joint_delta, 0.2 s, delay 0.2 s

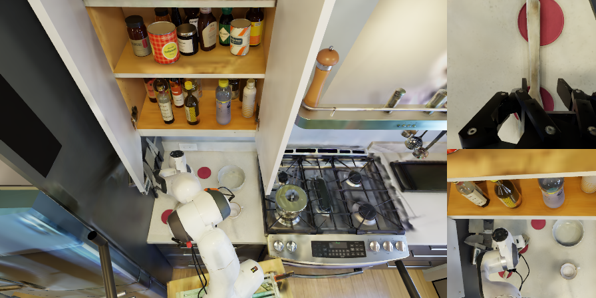R joints 25 27 -9 -110 19 130 41, 557 208 93, -17 13 -98, 60 80 0, 48. Camera -122 61 1407, 59 -11 -80, -18 -98 0

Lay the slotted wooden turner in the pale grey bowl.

R500515500514509487502501
